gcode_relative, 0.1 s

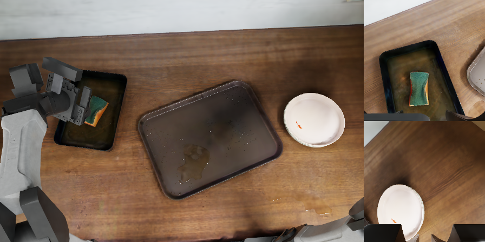R 277 -529 170, 56 -7 -83, -56 -77 -31, 19. L 408 293 147, 54 -31 -78, -48 -88 1, 67. Camera 50 33 926, 36 -4 -93, -7 -100 1

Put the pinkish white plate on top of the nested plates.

M2
